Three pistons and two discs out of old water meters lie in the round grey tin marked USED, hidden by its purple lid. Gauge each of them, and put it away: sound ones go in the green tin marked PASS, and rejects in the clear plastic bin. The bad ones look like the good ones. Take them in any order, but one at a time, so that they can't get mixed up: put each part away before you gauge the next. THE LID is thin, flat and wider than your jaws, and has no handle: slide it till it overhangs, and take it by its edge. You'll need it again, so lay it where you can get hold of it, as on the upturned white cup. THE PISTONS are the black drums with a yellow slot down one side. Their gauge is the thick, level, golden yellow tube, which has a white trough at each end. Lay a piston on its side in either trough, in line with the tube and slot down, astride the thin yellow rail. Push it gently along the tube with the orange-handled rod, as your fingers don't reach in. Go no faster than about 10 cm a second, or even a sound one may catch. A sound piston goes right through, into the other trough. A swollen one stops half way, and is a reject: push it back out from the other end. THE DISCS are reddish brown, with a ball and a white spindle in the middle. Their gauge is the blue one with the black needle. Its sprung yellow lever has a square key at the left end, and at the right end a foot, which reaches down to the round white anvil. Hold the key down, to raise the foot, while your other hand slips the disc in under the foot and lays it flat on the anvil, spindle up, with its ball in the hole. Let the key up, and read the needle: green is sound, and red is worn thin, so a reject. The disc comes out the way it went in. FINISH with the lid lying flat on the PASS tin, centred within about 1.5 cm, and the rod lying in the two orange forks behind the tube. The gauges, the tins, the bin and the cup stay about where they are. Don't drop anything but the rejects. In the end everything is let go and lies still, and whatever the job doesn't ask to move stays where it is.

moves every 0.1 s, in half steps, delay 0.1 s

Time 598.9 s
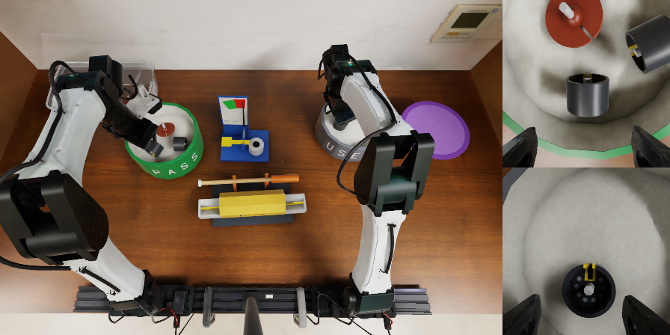C566 R568673369539589522535508407055 L426661341503599515589504455062

R506550502488502499500
R506546502488504499500
R506544506490504498500
R508546506492504498500
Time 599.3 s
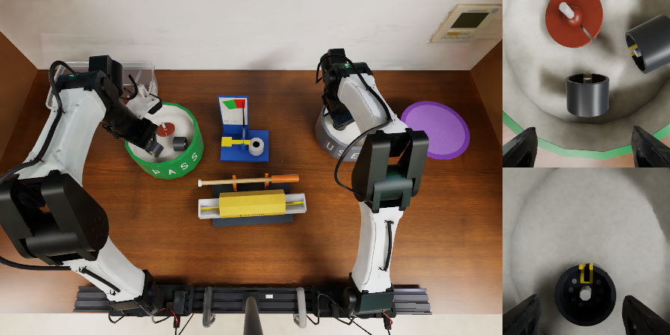C566 R568677369539590520535505406055 L426661341503599515589504455062

R508542504492504498500
R508542500490504498500
R510544502490504498500
R510544504492504498500
